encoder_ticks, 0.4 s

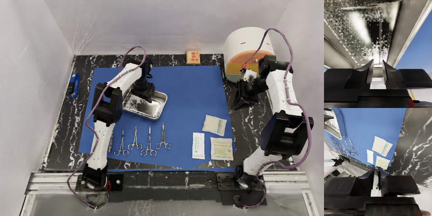R joints -11 94 86 -77 -27 -8, 283 -287 171, 15 42 -89, 1 -91 -42, 13. L joints -22 137 117 -70 0 -91, 421 95 26, 2 -1 -100, 93 -36 2, 26. Camera -174 15 944, 50 2 -86, 0 -100 -2
1926,3121,3029,1166,1744,1957,13,1798,3603,3384,1250,2052,1012,26

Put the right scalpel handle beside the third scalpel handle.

1926,3121,3029,1166,1744,1957,12,1801,3606,3409,1240,2050,1022,26
